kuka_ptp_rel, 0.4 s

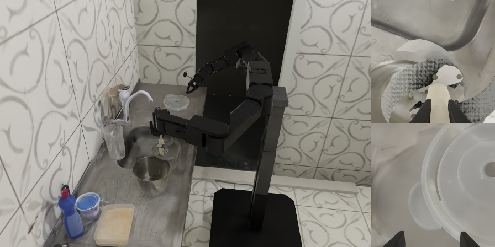R joints -41 76 69 -83 -102 17 28, 422 -429 117, 54 46 -71, 20 -88 -42, 39. L joints 87 -61 -87 82 89 -49 -68, 458 312 276, 12 -35 -93, -94 -34 1, 12. Camera 161 1562 1226, 11 -82 -56, -99 -14 0

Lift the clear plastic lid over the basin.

R: PTP_REL {A1 0.40, A2 0.41, A3 0.52, A4 3.17, A5 -2.68, A6 -5.17, A7 -1.79}
R: GRIP(39.3)
L: PTP_REL {A1 0.12, A2 -0.72, A3 -0.04, A4 -6.45, A5 -0.11, A6 -3.28, A7 0.42}
L: GRIP(0.0)
